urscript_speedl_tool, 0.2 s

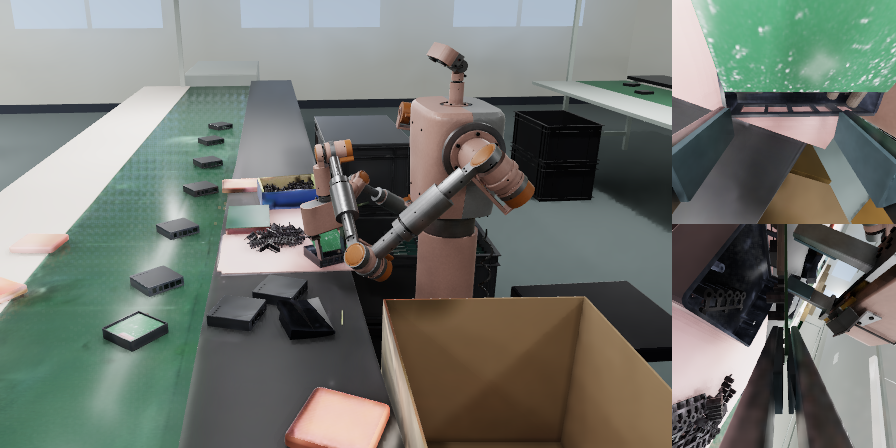R -23 648 1747, -39 27 -88, 21 -90 -37, 2. L -12 678 1631, 11 99 7, 86 -13 49, 68. Camera 729, 0 34 94, 100 0 0

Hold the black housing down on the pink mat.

speedl(in_tool([-0.002, 0.003, -0.001, 0.00, 0.00, 0.00]), a=5) # right
rq_move(255) # right
speedl(in_tool([0.000, 0.000, 0.000, 0.00, 0.00, 0.00]), a=5) # left
rq_move(32) # left
